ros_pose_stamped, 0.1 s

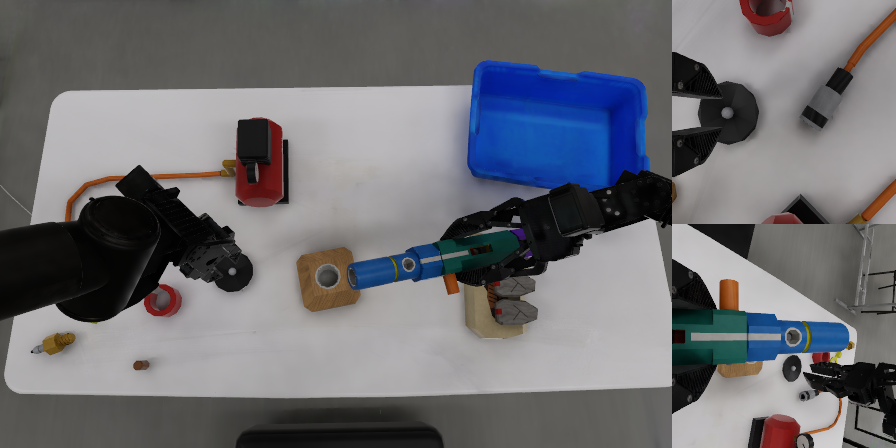R 432 -163 203, -14 77 -62, 97 22 6, 46. L 449 198 73, 0 1 -100, 72 -70 -1, 27. Camera 302 -1 849, 27 1 -96, 0 -100 -1
right_pose: {position: {x: 0.4325, y: -0.1631, z: 0.2028}, orientation: {x: -0.552, y: -0.711, z: -0.292, w: 0.324}}
right_gripper: {position: 0.0459}
left_pose: {position: {x: 0.4487, y: 0.1977, z: 0.0733}, orientation: {x: -0.921, y: -0.390, z: 0.000, w: 0.003}}
left_gripper: {position: 0.0267}

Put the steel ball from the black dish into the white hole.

right_pose: {position: {x: 0.4381, y: -0.1637, z: 0.2012}, orientation: {x: -0.570, y: -0.692, z: -0.281, w: 0.344}}
right_gripper: {position: 0.0350}
left_pose: {position: {x: 0.4485, y: 0.1979, z: 0.0731}, orientation: {x: -0.921, y: -0.390, z: 0.000, w: 0.004}}
left_gripper: {position: 0.0258}
